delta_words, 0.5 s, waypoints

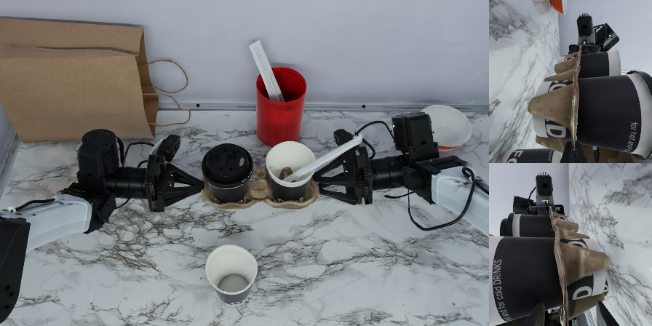R 124 733 459, -98 19 -4, 19 98 -2, 40. L -102 732 454, 100 9 -1, 9 -100 1, 3. Camera 864, -2 82 57, 100 2 0

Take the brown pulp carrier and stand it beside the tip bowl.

R up 3 tipaway 0 open 1 L right 0 tipaway 0 close 1
